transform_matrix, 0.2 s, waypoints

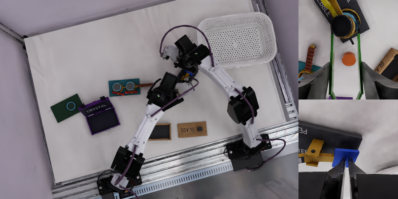R 420 -137 53, 10 14 -99, 82 -58 0, 0. L 312 11 98, 7 -33 -94, -98 -19 -1, 50. Camera 219 108 1322, 8 -2 -100, -26 -97 0
right matrix: 0.569 0.816 0.096 0.420 0.805 -0.577 0.139 -0.137 0.169 -0.001 -0.986 0.053; gripper: 0.000
left matrix: 0.172 -0.982 0.072 0.312 -0.927 -0.186 -0.327 0.011 0.335 -0.011 -0.942 0.098; gripper: 0.050

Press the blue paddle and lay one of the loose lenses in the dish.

right matrix: 0.569 0.816 0.097 0.420 0.804 -0.577 0.139 -0.137 0.169 -0.001 -0.986 0.053
left matrix: 0.179 -0.982 0.053 0.309 -0.928 -0.186 -0.324 0.011 0.328 0.009 -0.945 0.093; gripper: 0.039
